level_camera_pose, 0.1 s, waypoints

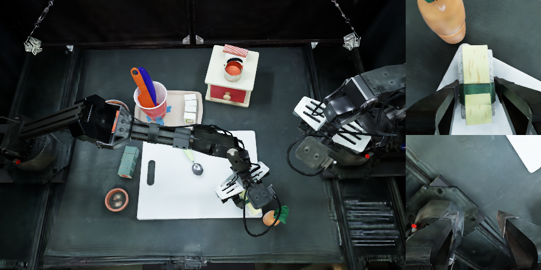R 263 606 255, 2 100 1, -78 0 63, 42. L 129 817 151, 28 84 -47, -86 0 -51, 37. Camera 843, 0 91 40, 100 0 0
R566652314502600501422500563042 L532704288528584453414500449037

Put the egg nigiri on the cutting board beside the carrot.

R566652314501600501422500563042 L532704288529584453415500448051
